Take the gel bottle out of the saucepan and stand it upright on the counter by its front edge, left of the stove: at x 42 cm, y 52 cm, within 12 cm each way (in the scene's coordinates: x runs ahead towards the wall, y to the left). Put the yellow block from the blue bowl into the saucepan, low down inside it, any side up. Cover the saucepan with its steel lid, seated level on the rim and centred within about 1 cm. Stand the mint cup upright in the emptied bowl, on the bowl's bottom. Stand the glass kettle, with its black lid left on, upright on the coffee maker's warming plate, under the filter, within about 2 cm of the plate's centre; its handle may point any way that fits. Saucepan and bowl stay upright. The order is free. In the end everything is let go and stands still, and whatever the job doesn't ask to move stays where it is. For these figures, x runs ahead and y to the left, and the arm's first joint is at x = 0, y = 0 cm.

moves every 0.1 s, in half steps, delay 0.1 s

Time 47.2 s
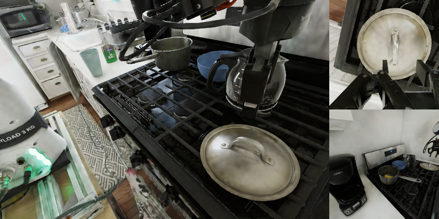C538 R531553305499600497554503584047e425437328

R511520493504506498500
R510516495504506498500
R508510497504504498500
R506506501504504498500
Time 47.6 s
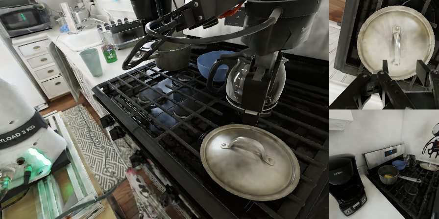C538 R532555304499600497555503584047e426438328

R506502501506504498500
R506502503506504500500
R506502501
R504502502
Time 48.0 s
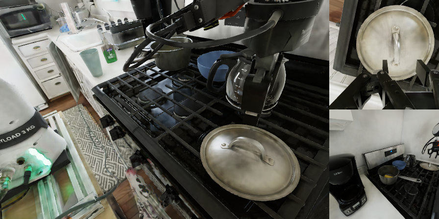C538 R532555305499600499556501583047e427438328

hold
hold
hold
hold
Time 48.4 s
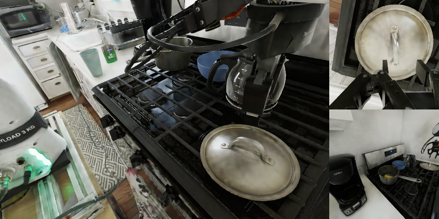C538 R533556304499600500557501582047e427438328

hold
hold
R502522500500494500500
R504546500500490500500
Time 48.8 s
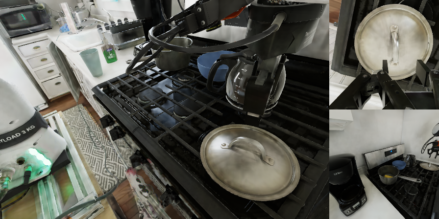C538 R533556305499600500556500583047e428439329

R506568498498490500500
R506578496498492500500
R504572496498494498500
R502562498
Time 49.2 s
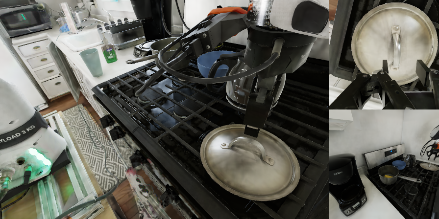C538 R534565304498600499552501585047e433441330

R500550500
R498540500
R496534500
R496528502
